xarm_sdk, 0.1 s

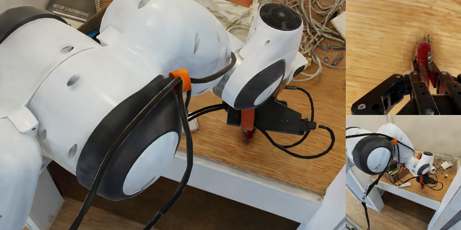R 623 -206 20, -1 0 -100, -29 96 1, 19. Camera 85 -266 930, 46 21 -86, 41 -91 0
arm.set_servo_cartesian([623.1, -205.9, 19.7, 179.7, -0.4, -163.4])
arm.set_gripper_position(186)

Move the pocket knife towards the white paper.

arm.set_servo_cartesian([623.3, -206.0, 19.5, 179.8, -0.4, -163.1])
arm.set_gripper_position(32)
